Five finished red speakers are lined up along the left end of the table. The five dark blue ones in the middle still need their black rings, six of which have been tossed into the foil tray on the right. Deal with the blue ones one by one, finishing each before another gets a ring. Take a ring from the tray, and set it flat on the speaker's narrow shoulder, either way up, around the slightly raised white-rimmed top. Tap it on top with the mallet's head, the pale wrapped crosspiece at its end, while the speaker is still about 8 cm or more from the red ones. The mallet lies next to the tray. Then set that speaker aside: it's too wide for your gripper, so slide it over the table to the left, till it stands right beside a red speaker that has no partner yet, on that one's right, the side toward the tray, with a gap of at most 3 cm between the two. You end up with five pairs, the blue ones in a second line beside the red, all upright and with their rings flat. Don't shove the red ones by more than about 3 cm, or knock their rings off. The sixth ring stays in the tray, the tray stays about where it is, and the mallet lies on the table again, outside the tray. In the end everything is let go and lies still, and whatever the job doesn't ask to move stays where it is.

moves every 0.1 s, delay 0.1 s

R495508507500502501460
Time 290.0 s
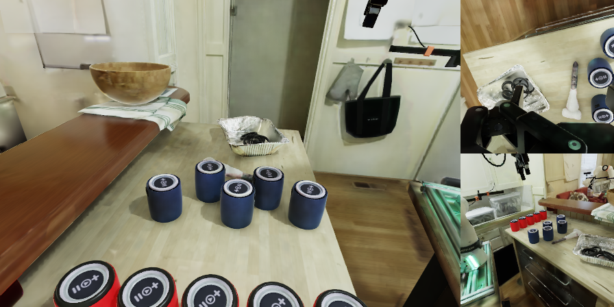C526 R572495399501596529462527412085e679442330

R490515514499504501460
R484524523499506502460
R479531531499508503460
R477534534499509503461
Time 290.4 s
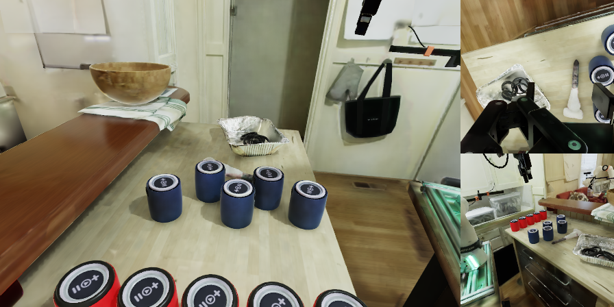C526 R569500403501596527459525412052e676441332

R477535535499510503471
R477534535499510502481
R477533535500510503491
R476532535500510503500
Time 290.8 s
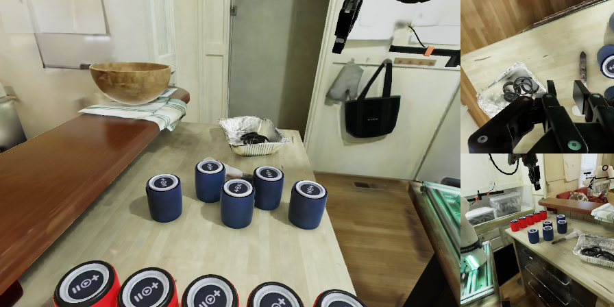C526 R562511412501597525451522416022e667438336

R476530536500510503500
R476529536500510503500
R475528538500510502500
R474528538500510502500
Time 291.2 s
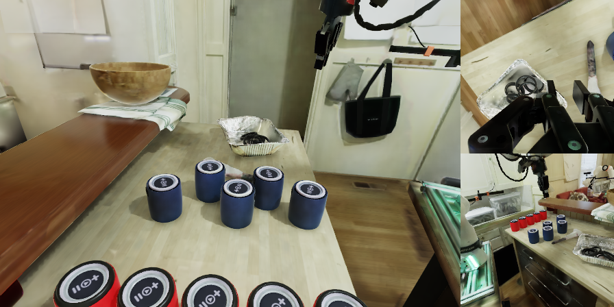C526 R556521421500597524443520420022e657436342

R473529539500510502500
R473529539500510503500
R473530539500510503500
R473530539500510503500
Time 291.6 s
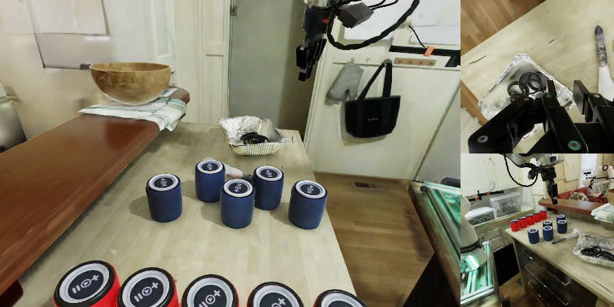C526 R550530430500597523436517425022e647436350

R473530538500510503500
R472530538499510503500
R472530538499510503500
R471530538499511503500
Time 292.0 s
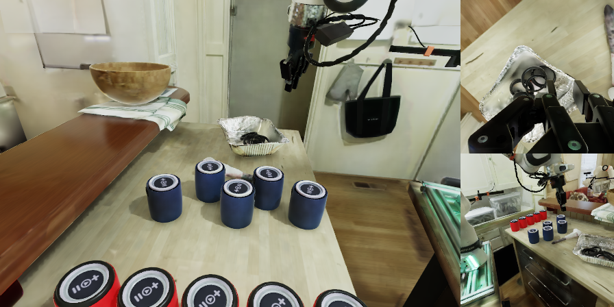C526 R544540440500598522430516430022e636438358

R471531538499511504500
R471531537498511504500
R472533536498510504500
R473534535498510504500
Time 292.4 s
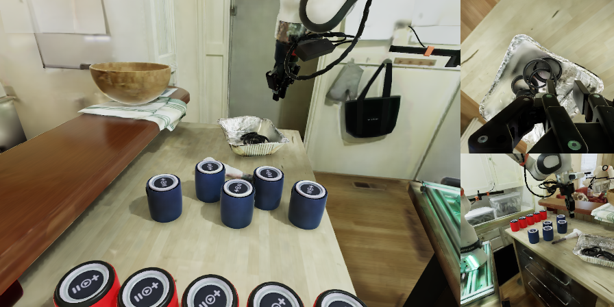C526 R538550449499598521424513436022e626442366

R473535534499510504500
R475536532499510504500
R477534528499510504500
R480530525499509504500
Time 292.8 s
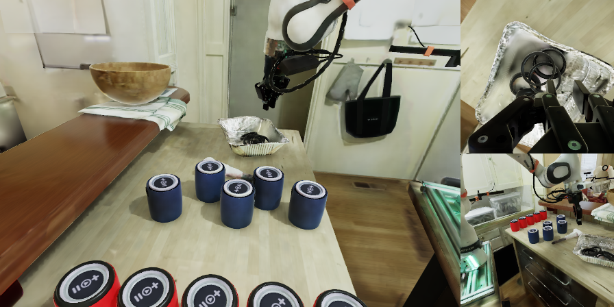C526 R532561457499598520419511443022e618448373

R483524521499508504500
R486517518499506503500
R488513515499506503500
R490510512499505503500
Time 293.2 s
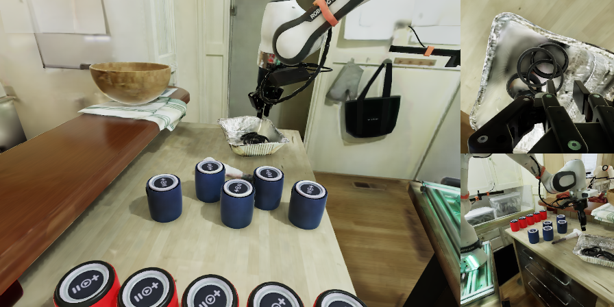C526 R529568461498598519416509447022e612453378

R491508511500505503500
R492508510500504502500
R493507509500504502500
R493507509500504502500
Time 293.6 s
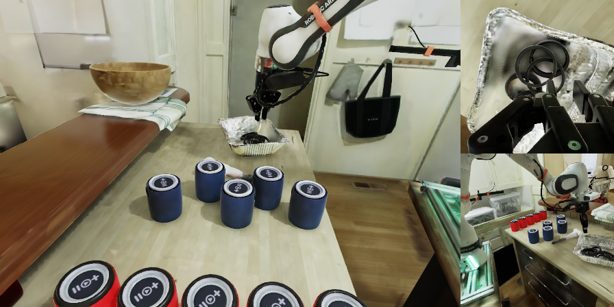C526 R528571463498598519415508449022e610455380

R493507509500504503500
R494504507500503503500
R495502506499503502500
R496499505499502502500
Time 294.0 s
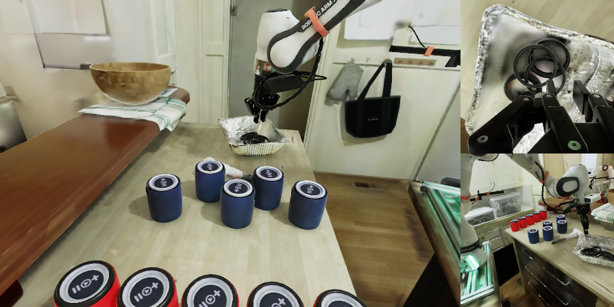C526 R528573464498598519414508450022e609456381

R496498505
R496498504
R497498503
R497499503
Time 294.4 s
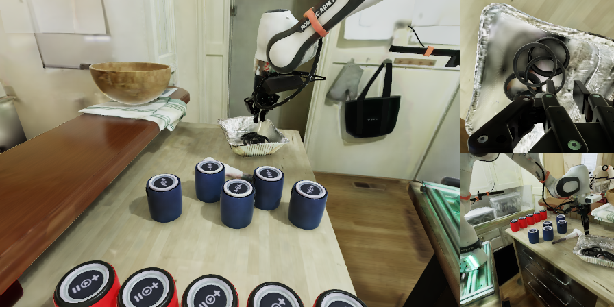C526 R527573464497598519413507451022e609457381

R498499502
hold
hold
hold
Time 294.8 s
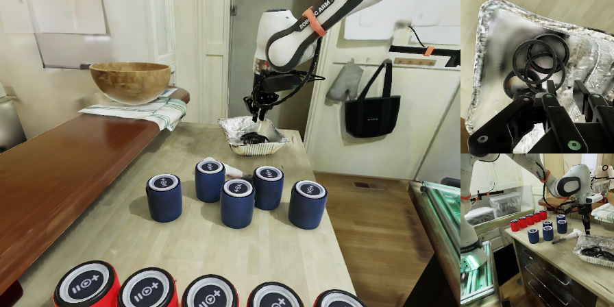C526 R526573465496598519413506452022e609457381

R500500498
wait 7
R504502502502497499500
R506504504503494499500
R511509510506488499500
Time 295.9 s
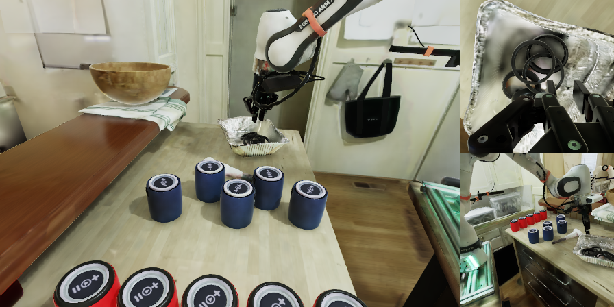C526 R526573465496598518414506450022e609457382

R516514515508483500500
R520518519511479500500
R523520519511477500500
R522520518512476500500
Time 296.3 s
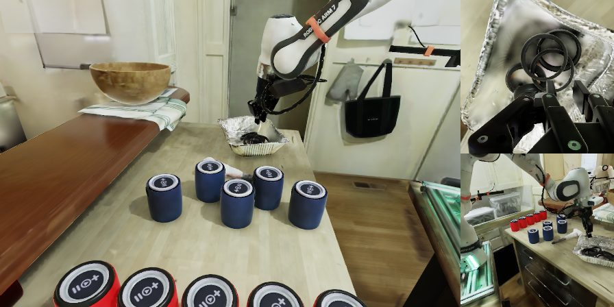C526 R531577470493597524424511436022e610458384

R521519517512476500500
R518518515511476501500
R515518513511476501500
R510522511508483501500
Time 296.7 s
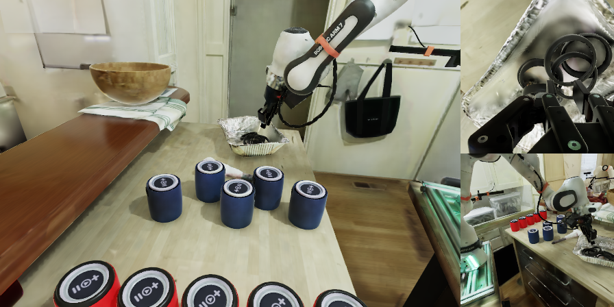C526 R537583477487594532440518422022e611459387

R505525509505489501500
R499524506503494501500
R495521505503496501500
R493517506503497501500
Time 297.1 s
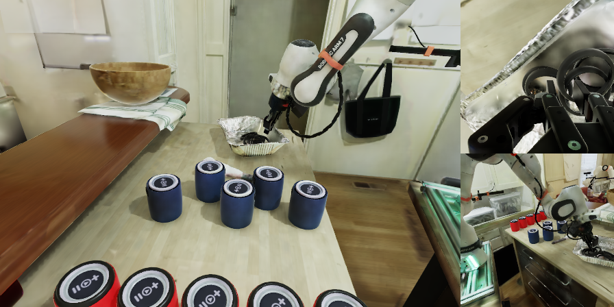C526 R539590479485593533446520418022e611462390

R492514508503498501500
R493509508503498501500
R494508508503498501500
R494507508503498501500
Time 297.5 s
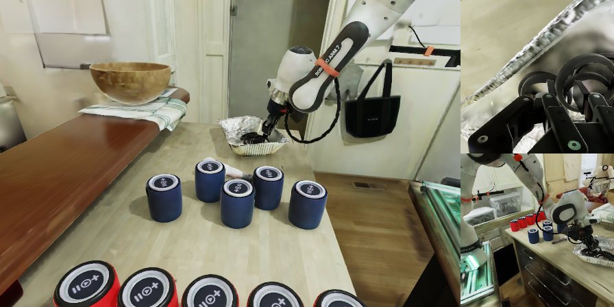C526 R538594479485593533447520418022e609465392

R495508508503498502500
R495508508503498502500
R496508508503498501500
R496505506503498501500
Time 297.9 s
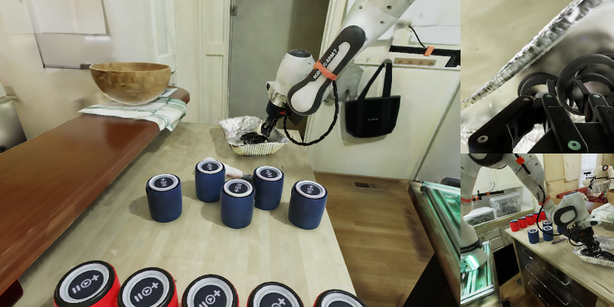C526 R538596480485593533447520418022e608466393

R496503505503498501500
R496500504503498501500
R496499504503498501500
R497499504503498501500
